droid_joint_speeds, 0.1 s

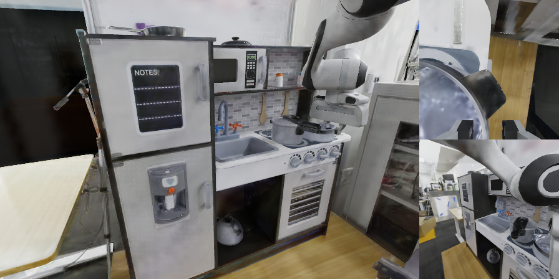R joints -14 48 -34 -90 32 127 79, 517 -465 54, 0 1 -100, -100 7 0, 25. Camera 120 332 290, 81 -49 -33, -52 -85 -3

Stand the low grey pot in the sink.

[0.00, -0.03, 0.00, -0.03, 0.00, 0.00, 0.00, 0.72]
